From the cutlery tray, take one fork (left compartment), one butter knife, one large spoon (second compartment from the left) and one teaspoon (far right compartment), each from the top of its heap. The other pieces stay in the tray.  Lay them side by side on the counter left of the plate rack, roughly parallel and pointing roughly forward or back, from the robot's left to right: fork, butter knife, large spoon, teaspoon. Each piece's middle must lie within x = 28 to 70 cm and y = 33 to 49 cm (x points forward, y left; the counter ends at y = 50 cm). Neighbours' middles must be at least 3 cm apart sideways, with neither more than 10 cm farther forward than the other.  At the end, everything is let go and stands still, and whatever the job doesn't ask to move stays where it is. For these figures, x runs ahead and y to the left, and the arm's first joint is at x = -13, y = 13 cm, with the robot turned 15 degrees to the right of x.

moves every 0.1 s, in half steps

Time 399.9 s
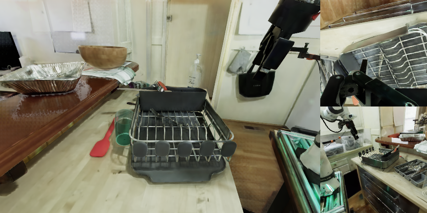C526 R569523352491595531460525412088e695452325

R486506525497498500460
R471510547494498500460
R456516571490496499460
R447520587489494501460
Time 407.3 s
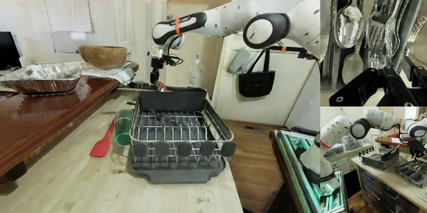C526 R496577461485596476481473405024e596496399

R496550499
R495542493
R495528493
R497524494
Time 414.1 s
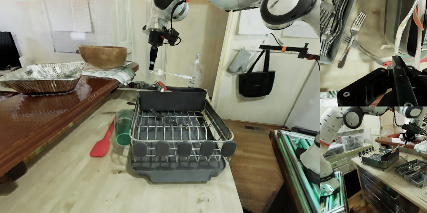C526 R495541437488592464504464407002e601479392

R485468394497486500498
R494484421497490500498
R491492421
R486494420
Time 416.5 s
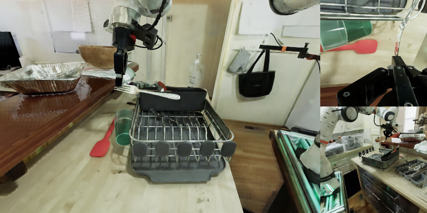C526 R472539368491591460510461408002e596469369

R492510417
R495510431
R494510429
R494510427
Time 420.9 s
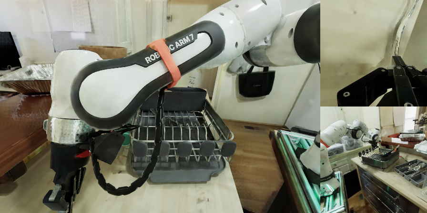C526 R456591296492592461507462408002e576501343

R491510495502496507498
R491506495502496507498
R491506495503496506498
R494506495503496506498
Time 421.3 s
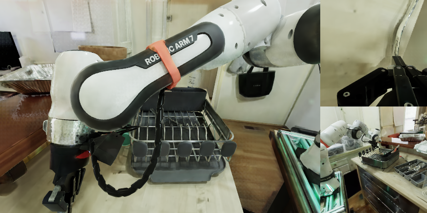C526 R455591296491592461508462408002e576501343

R494506495
R497506497
R497506500
R497506503
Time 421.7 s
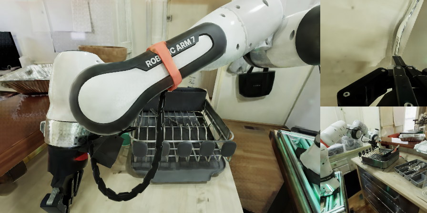C526 R455591295490592462509463408002e576501342

R499506504
R500506503
R500506503
R501506501
R501506501
R501506501499502499514
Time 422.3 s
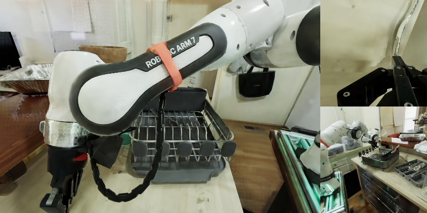C526 R455591295490592463510463407003e576502342

R501504501499502499508
R501500501499502499506
R503488497
R504442493
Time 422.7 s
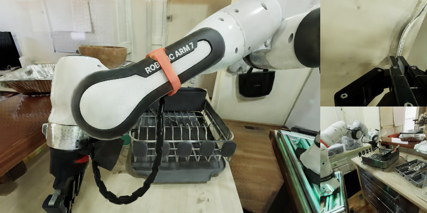C526 R454594296489592463509464407010e576502342

R504402493
R511358499
R523326505
R529358504498500493500
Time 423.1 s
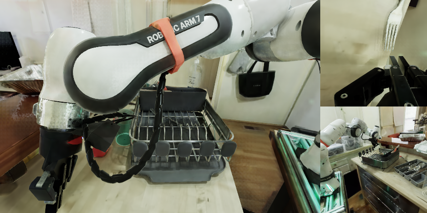C526 R452582296486592463511464407010e577498342

R544362526498504490500
R556370543499506489500
R570378575501508487506
R582380597502508486506
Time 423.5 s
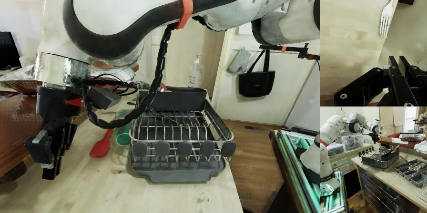C526 R453562304485592464509465407014e581487345

R578410574502506486500
R581434571502506486500
R581454563502504489500
R582464567502504489500
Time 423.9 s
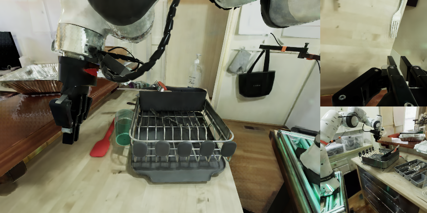C526 R458553317486593466505467406016e586477350

R573470553501504490500
R572468560502504491500
R575470566502504491500
R576470574502504491500
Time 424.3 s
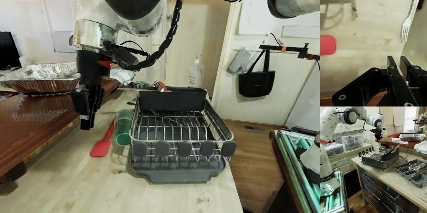C526 R463551327487594468501468405016e590471354

R571472559501502493500
R571472562501502493500
R574472562502504491500
R575472569504504493500
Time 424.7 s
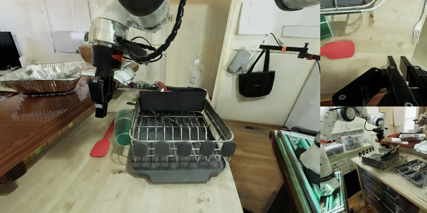C526 R467550339488595470498470405016e594467357

R569472552502502491500
R572472555501502493500
R573472559501502493500
R577472567502504491500
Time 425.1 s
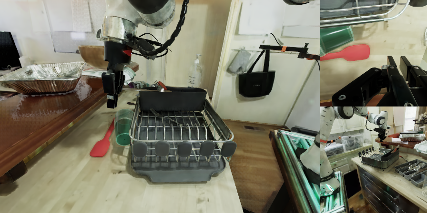C526 R471549349488595472496472404016e598464359

R569472552501502493500
R570472553501502493500
R572472555501504493500
R575472563501504490500
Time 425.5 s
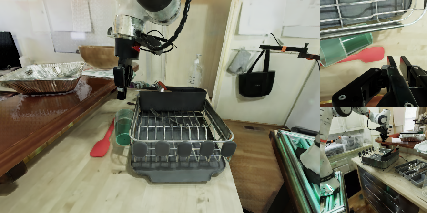C526 R475547361488596475493474404016e601461362

R570474548500502492500
R569474549500502492500
R569474552501504493500
R572474560502504491500
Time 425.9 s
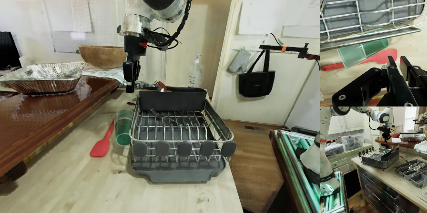C526 R481546373488597477489476404016e604458364

R567476545502504491500
R569476549502504491500
R569478552502504491500
R572478563504504490500
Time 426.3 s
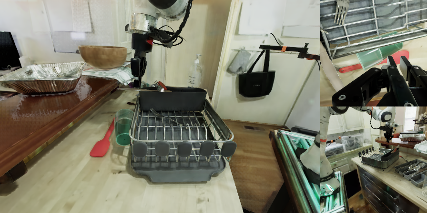C526 R485545383489597479486477404016e607457366

R566480549502502491500
R566480552505504491500
R568482556507504490500
R571482565507506490500
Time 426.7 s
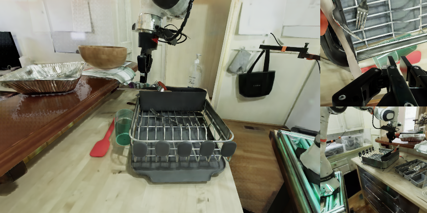C526 R489544394489598481483479404016e609456368

R566482549507504490500
R568484554507504490500
R568484556508506488500
R571484565508506488500
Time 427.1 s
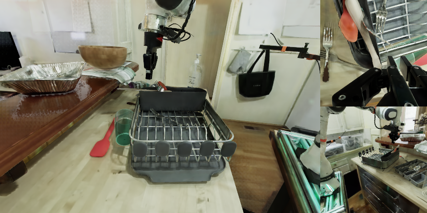C526 R495543407490598485478483404016e610456370

R563484550507506490500
R563484552507506490500
R565486557508506488500
R568486565508506488500
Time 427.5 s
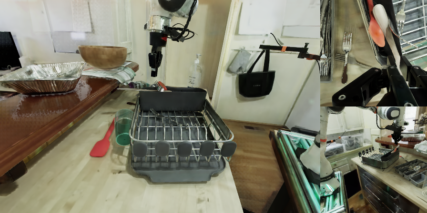C526 R500544418492599488473487405016e611456372

R559484548507506490500
R558488553507506490500
R558494555507506490500
R560498565507506490500
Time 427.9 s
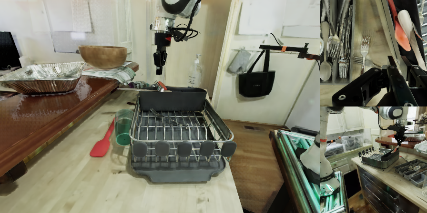C526 R506544428493599492469490406016e612456374

R550498552505504491500
R549510553504504490500
R546520556504504490500
R544528565505504491500
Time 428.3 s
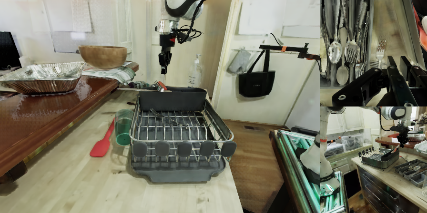C526 R512546438495600494465493406016e613456376

R536524552504504493500
R531530555505502494500
R529536557505502494500
R531542564505502494500
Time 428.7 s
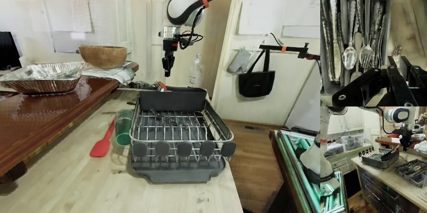C526 R517552448497600496463495407016e612458379

R524534551
R525540553
R524544554
R527550560503500497500
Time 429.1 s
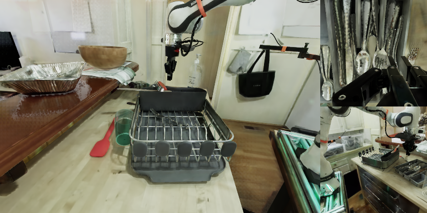C526 R520559456498600497462497408016e611462383

R522540547
R521544549503502497500
R521546551
R521548554
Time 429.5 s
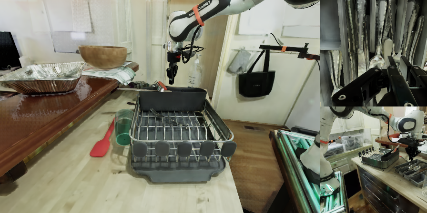C526 R524568464498600498461498408016e609465387

R519540547
R518536543503500497500
R513530536
R510524531
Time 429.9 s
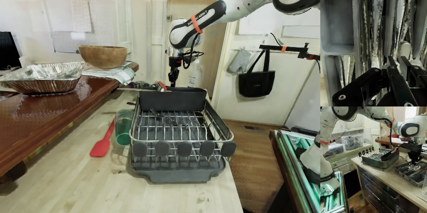C526 R527575471499600499460499408016e608470391

R510518525
R509514522
R509510519
R506508517500500497500
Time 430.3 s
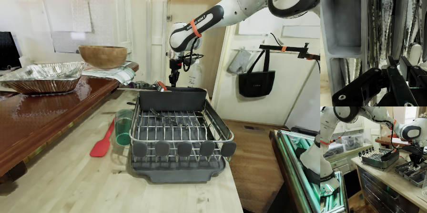C526 R528578475499600499460499408016e607472393

R506506514
R506506514
R508506512
R508502510
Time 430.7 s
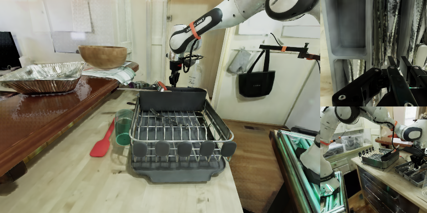C526 R529580477499600499460499408016e607474394

R506498505
R503494503
R501492499
R501492499
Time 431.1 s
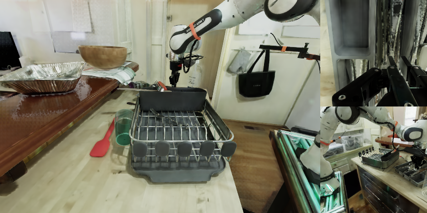C526 R529580478500600500460500408016e607474395

R503494494
R503496494
R504498493
R503498494
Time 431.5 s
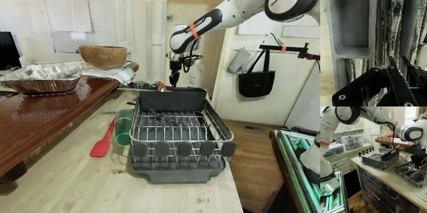C526 R529580478500600500461500408016e607474395

R503498494
R501498496
hold
hold
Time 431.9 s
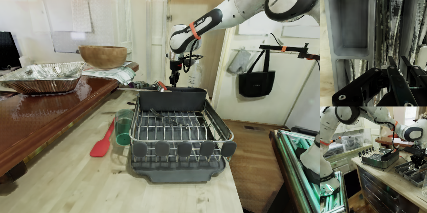C526 R529580477500600499460499408016e607474395

hold
hold
R501518499
R501536499
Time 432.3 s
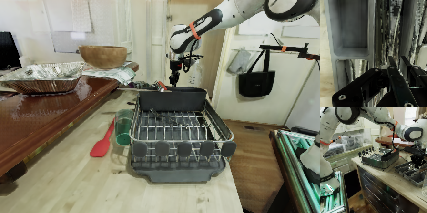C526 R529580477500600499460499408016e607475395

R501538499
R501548499
R499550501
R496544504
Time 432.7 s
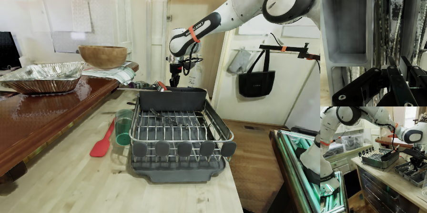C526 R530585476502600498460499408016e607476396

R495542506
R495538506
R495532506
R495530506
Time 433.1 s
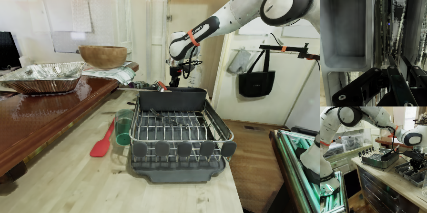C526 R530589476502600498460499408016e606478397

R496530504
R496530504
R496528504
R496526504
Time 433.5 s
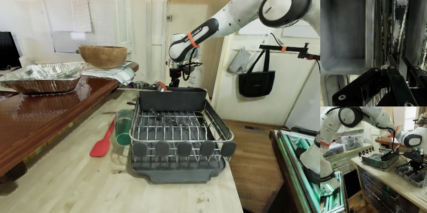C526 R530591476502600498460499408016e605479397

R496522504
R496520504
R496518504
R496516504
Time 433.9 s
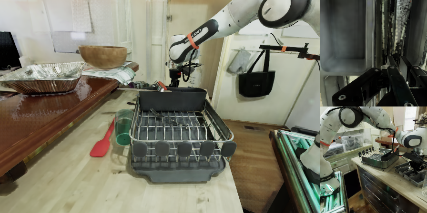C526 R530592477501600498460499408016e605479397

R497514503
R499514501
R500512500
R501512499
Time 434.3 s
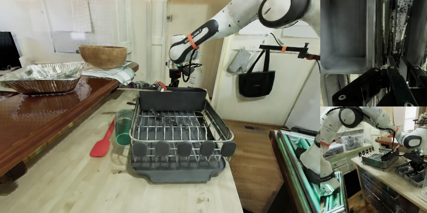C526 R529592477500600499460500408016e605479398

R501512499
R501512499501500501484
R501512499500500500484
R504512498500500500487
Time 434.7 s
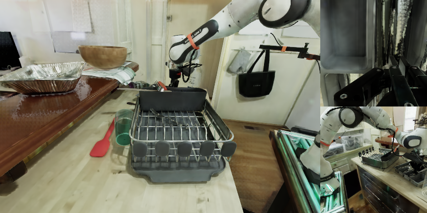C526 R529592477500600500460500408012e605479397

R504512498500500500488
R504512498500500500489
R504510498500500500489
R504498498
R504486498
R504470498
R504454498
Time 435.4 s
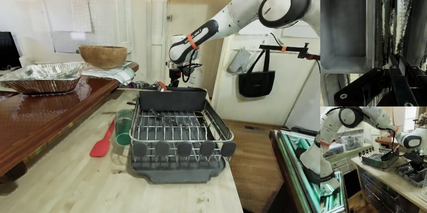C526 R529592477500600500459500409011e605479397

R504430498
R506406497
R508416494
R511434491
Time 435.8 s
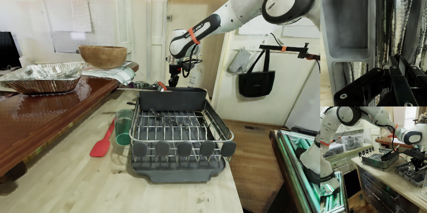C526 R528584478498600501459500409011e607476396

R511456491
R512474490
R512480490
R511480491
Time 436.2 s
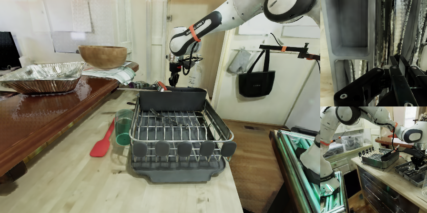C526 R528583478499600500459500409011e607475396

R510480492
R507482495
R504486498
R503494500
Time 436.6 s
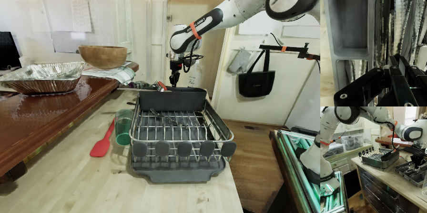C526 R529580477500600500460500409011e608474395

hold
R501506499
R501506499
R500504500
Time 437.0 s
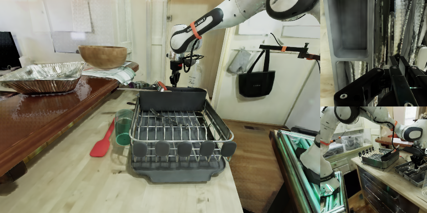C526 R530580477500600499459499409011e608474395

hold
R497500503
R497500503
R497500503
R497500503
R497500503
R497500503
R497500503
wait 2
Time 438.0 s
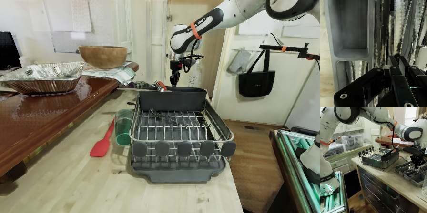C526 R530580477500600500459500409011e608474395

hold
R493480480
R490460461
R483428430
R481402402500498497490
R485386383
